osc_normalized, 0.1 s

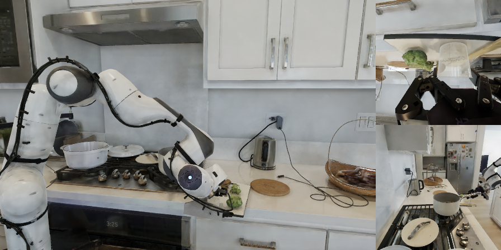R 631 -126 58, 68 51 -53, -61 80 0, 68. Camera 53 -810 489, 55 82 -16, 83 -55 0

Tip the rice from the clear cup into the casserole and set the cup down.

[0.000, -0.001, 0.053, 0.000, 0.000, 0.000, -0.55]
